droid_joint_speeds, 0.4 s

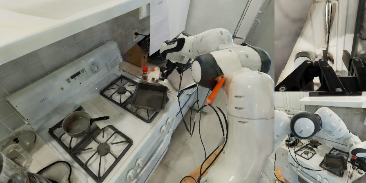R joints -22 38 -6 -90 24 130 -54, 666 -282 84, 19 18 -96, -24 96 14, 30. Camera 75 339 786, 59 -38 -71, -55 -83 -1

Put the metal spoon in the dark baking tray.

[-0.01, 0.00, 0.00, 0.01, 0.00, 0.00, 0.00, 0.65]
